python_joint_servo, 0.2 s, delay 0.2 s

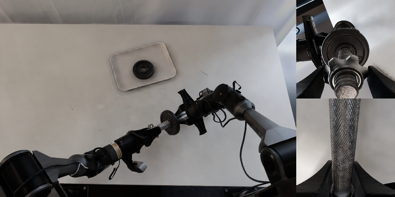R joints 11 100 -57 44 49 47, 280 -83 100, -1 53 -85, -85 -45 -27, 25. L joints -53 90 -14 8 -54 112, 215 17 141, 53 -78 -33, 22 50 -84, 56. Camera -14 21 930, 41 1 -91, 1 -100 -1
right.servo_j([0.189, 1.743, -0.990, 0.771, 0.853, 0.814])
right.gripper.move(0.025)
left.servo_j([-0.919, 1.564, -0.242, 0.136, -0.946, 1.963])
left.gripper.move(0.056)

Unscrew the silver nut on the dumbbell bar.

right.servo_j([0.189, 1.743, -0.990, 0.770, 0.853, 0.814])
right.gripper.move(0.000)
left.servo_j([-0.870, 1.588, -0.226, 0.223, -1.009, 0.773])
left.gripper.move(0.051)
